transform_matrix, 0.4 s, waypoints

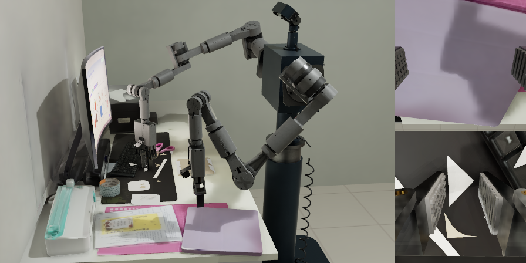R 537 -85 22, 0 0 -100, 69 -72 1, 30. L 367 435 123, -4 0 -100, 2 -100 0, 81. Camera 512 1774 851, -10 -93 -34, -99 10 0
right matrix: 0.721 0.693 0.005 0.537 0.693 -0.721 -0.004 -0.085 0.001 0.006 -1.000 0.022; gripper: 0.030
left matrix: 0.999 0.017 -0.041 0.367 0.017 -1.000 -0.003 0.435 -0.041 0.002 -0.999 0.123; gripper: 0.081

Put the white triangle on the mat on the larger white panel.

right matrix: 0.724 0.690 0.002 0.538 0.690 -0.724 -0.002 -0.083 0.000 0.003 -1.000 0.016; gripper: 0.031
